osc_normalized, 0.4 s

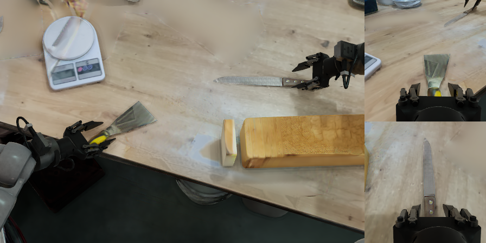R 678 -359 33, 20 48 -85, 98 -12 16, 49. L 545 174 22, 48 -66 -57, -81 -58 -1, 60. Camera 114 -14 1191, 36 -2 -93, -4 -100 0

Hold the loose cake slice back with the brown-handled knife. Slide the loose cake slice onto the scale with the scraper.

[0.001, 0.002, -0.059, 0.000, 0.000, 0.000, -0.06, 0.008, -0.003, -0.064, 0.000, 0.000, 0.000, -0.30]
